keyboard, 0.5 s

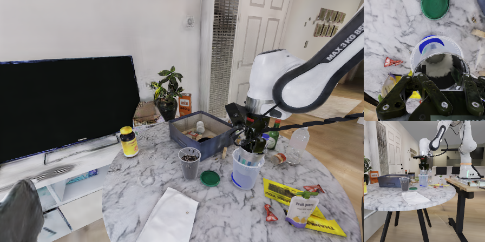R 251 363 459, 1 100 1, 10 -2 100, 53. Camera 529, -1 45 89, 100 3 0

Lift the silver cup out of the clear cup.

> d28 r82 w2 k1 q10
